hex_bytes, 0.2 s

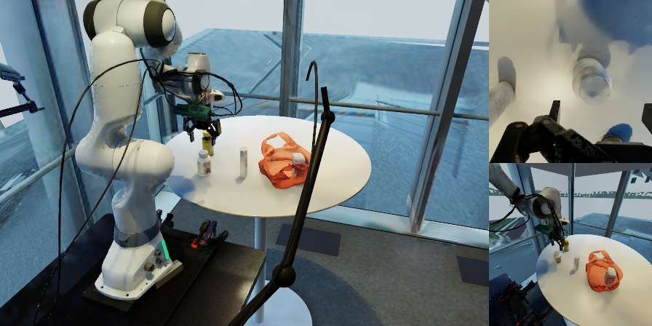R -164 652 1360, 0 100 -1, -93 0 36, 88. Camera 782, 0 48 88, 100 1 0

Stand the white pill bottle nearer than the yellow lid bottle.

8407E5808800800800015
